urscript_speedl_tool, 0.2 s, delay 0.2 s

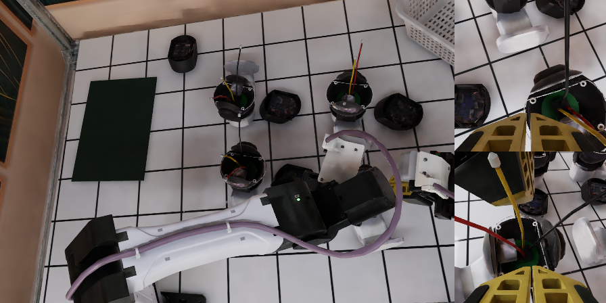R 137 737 225, -81 53 24, 21 -13 97, 0. L 49 737 235, 24 80 55, 94 -5 -35, 0. Camera 877, -19 91 38, 98 20 0

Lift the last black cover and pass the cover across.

speedl(in_tool([0.000, 0.000, 0.000, 0.00, 0.00, 0.00]), a=5) # right
rq_move(255) # right
speedl(in_tool([0.002, -0.002, -0.010, -0.01, 0.01, -0.01]), a=5) # left
rq_move(255) # left
